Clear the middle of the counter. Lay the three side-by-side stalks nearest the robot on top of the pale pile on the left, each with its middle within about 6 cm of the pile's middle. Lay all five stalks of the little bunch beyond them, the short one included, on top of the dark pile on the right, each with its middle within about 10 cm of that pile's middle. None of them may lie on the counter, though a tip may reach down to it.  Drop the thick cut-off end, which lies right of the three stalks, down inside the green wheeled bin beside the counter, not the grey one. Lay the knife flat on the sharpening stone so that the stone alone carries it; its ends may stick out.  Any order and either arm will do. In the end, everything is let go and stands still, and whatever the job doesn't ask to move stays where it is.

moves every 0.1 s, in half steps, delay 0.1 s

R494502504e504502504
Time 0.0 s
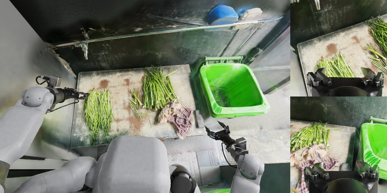C566 R608726304477557579595497530088e590700163 L414695343520584551595497468088e403599220

R475506518500494502500e513504511
R446512538502484504500e530510526
R420518556504476504500e543514539
R394522563504470504500e552514553
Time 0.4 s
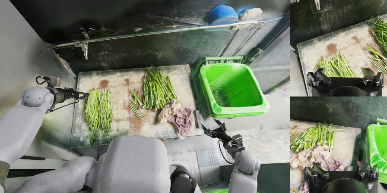C566 R599729311469555577592498539088e595701168 L414695343520584551595497468088e403599220

R370524567504466502500e560512564
R350526562504460502500e567508578
R331526552502456502500e570502589
R324528536500454498500e571492599
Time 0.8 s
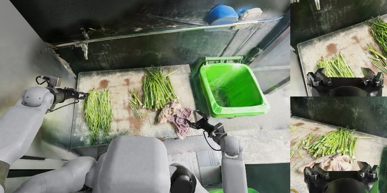C566 R570734324448553567579499562088e607702182 L414695343520584551595497468088e403599220

R321530516500452496500e567480606
R327536494499452492500e564468610
R344544473497452488500e556454610
R362550451495454486500e548440609
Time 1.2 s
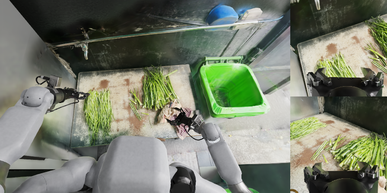C566 R535742324432557546554496584088e620695204 L414695343520584551595497468088e403599220

R389556437495458484500e537426604
R417562425493462480500e526416594
R448566419491468479500e518408587
R478564417490472477500e507402574
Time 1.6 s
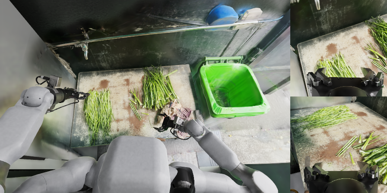C566 R518754310431568525529495596088e626680223 L414695343520584551595497468088e403599220

R500564418488476477500e498402564
R525560424490482475500e491402549
R538550435492488476500e484408537
R544538443493492478500e482418527
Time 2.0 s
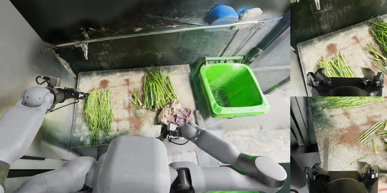C566 R521766295441580511516498599088e625661234 L414695343520584551595497468088e403599220

R547530453493494480500e481428519
R540522465495496484500e483444513
R532514476497498490500e486458507
R519506485e490474503
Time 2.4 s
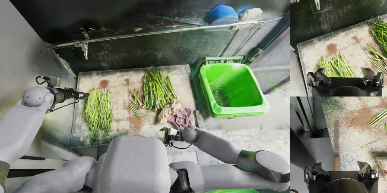C566 R529771288450586506513501599088e622650237 L414695343520584551595497468088e403599220

R508502495e496490500
hold
hold
hold
